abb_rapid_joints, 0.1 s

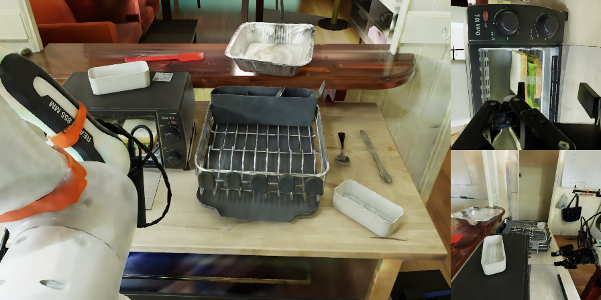R joints -67 -23 122 -160 -142 129 97, 387 261 129, 90 23 -37, -34 -14 -93, 60. Camera -154 -254 713, 72 35 -60, 43 -90 -2
MoveAbsJ [-66.9,-22.6,122.1,-160.1,-141.6,128.9,97.2], vmax, fine, tool0;
g_MoveTo 59.8;

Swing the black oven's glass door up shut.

MoveAbsJ [-64.1,-23.7,125.8,-164.2,-133.0,127.3,97.6], vmax, fine, tool0;
g_MoveTo 59.2;
